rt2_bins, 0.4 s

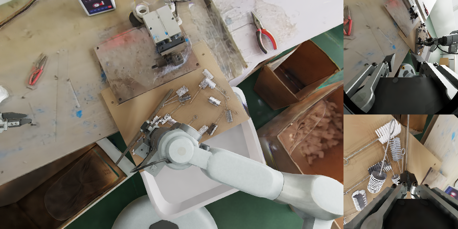R 468 50 16, 27 36 -89, 53 72 45, 2. L 481 374 161, 18 -71 -68, -38 -69 62, 45. Camera 391 -42 918, 13 0 -99, 0 -100 0

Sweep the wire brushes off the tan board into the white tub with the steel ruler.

0 101 90 128 129 127 139 255 128 128 128 128 128 128 135
